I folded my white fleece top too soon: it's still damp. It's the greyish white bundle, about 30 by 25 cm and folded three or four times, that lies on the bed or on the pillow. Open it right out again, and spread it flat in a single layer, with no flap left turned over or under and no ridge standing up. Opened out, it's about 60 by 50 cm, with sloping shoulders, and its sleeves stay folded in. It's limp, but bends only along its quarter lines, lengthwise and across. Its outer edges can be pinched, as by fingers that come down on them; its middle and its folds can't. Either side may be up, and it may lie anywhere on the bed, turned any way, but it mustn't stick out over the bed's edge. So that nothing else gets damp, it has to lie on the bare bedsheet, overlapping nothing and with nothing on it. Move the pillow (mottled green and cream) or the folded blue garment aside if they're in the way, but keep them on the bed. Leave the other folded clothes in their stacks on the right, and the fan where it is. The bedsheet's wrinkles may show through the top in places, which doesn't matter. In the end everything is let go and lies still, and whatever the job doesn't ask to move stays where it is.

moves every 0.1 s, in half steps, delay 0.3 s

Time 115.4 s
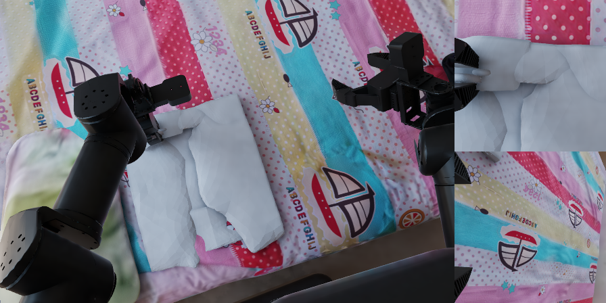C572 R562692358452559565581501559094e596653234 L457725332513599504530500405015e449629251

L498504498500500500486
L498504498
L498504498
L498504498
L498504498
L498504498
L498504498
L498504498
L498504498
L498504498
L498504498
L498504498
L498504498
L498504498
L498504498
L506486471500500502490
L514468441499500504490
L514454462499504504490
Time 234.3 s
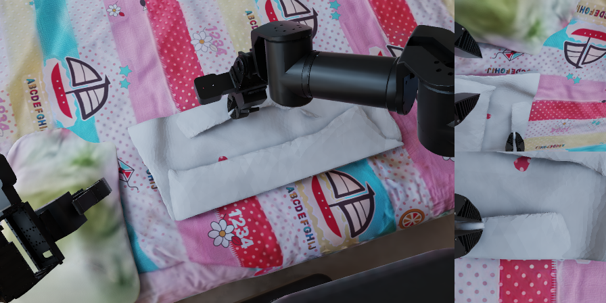C572 R504722346480598498465495594009e571616300 L440677289519581555586459531045e397591184

R486482542502506502491
R492488527
R493494523
R493500523
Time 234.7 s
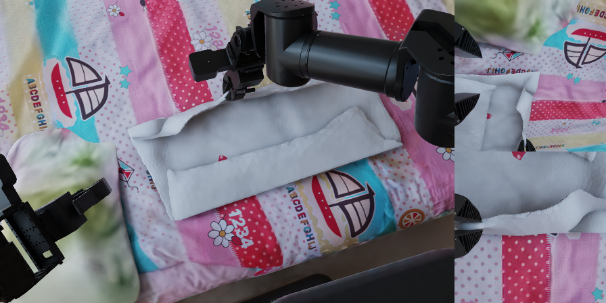C572 R501714354478598499468494594009e568613302 L440677289519581555586459531045e397591184

R493500523502502500491
R495502520
R498502516
R498502516502502500491
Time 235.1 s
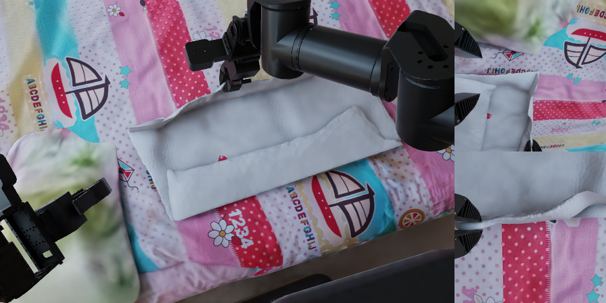C572 R499713359477597500469493595009e562613300 L440677289519581555586459531045e397591184

R498502516
R498502514502504498491
R501502510
R501500504e479502489
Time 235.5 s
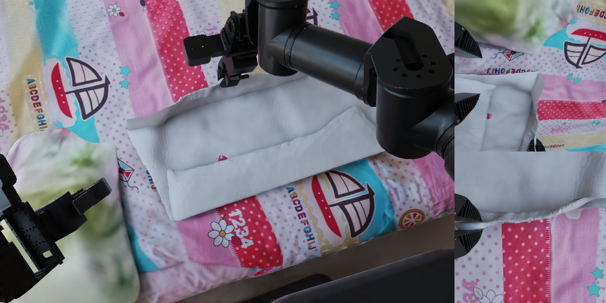C572 R498714362477597501469492595009e555614298 L440677289519581555586459531045e397591184

hold
R501498504
R499494506
R501496504
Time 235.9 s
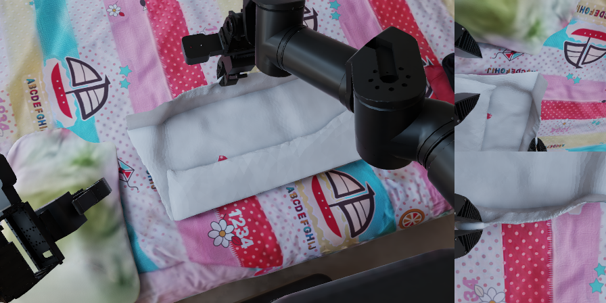C572 R498715363478597502471492595009e549614295 L440677289519581555586459531045e397591184

R501496504
hold
hold
hold
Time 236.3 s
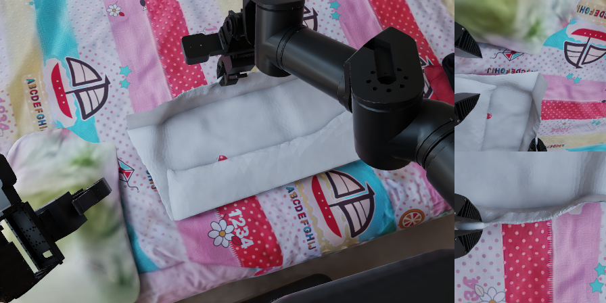C572 R498714363478598502471491595009e549614295 L440677289519581555586459531045e397591184

hold
R502498500500500500540
R502494500500500500540
R500490500500500500534
